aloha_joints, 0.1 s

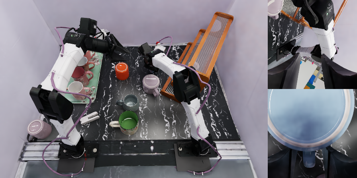R joints 28 137 116 -45 32 52, 509 -110 47, 56 -32 -77, -50 -87 -1, 46. L joints -15 105 112 -55 47 -58, 368 59 323, 25 -83 -50, 27 -44 86, 39. Camera -126 17 852, 51 0 -86, -1 -100 -1
[-0.260, 1.833, 1.948, -0.960, 0.824, -1.008, 0.43, 0.491, 2.393, 2.028, -0.791, 0.561, 0.903, 0.52]

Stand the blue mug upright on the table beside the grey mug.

[-0.228, 1.920, 2.061, -1.155, 1.008, -1.219, 0.45, 0.491, 2.407, 2.012, -0.768, 0.549, 0.875, 0.02]
